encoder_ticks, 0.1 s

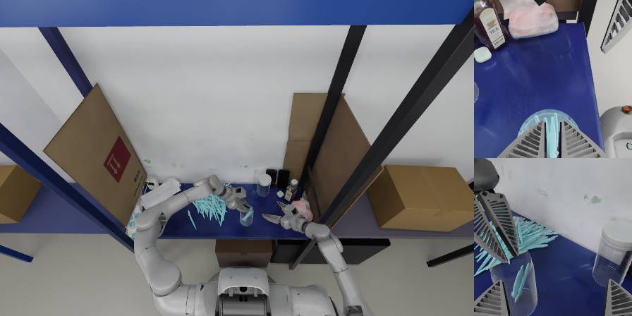R joints -75 -43 16 -134 31 -46 31, 482 -167 216, 63 57 -53, 67 -74 0, 107. L joints -17 43 79 -97 -34 39 -51, 505 -33 175, -1 -58 -82, -100 0 1, 15. Camera -74 7 1358, 63 2 -77, 2 -100 -1
1189,1561,2234,518,2405,1525,2401,107,1855,2538,2942,939,1663,2494,1470,15

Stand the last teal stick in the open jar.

1189,1561,2234,518,2405,1525,2401,108,1844,2543,2939,931,1661,2501,1464,15
